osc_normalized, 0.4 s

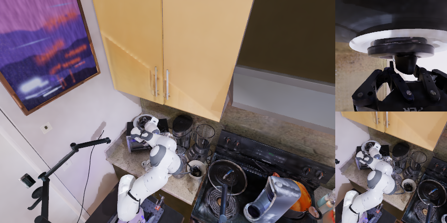R 628 300 270, 59 70 -40, -77 64 0, 39. Camera -270 -412 1354, 67 36 -66, 47 -88 0

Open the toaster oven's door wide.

[0.000, 0.000, 0.000, -0.001, 0.002, 0.009, -0.35]
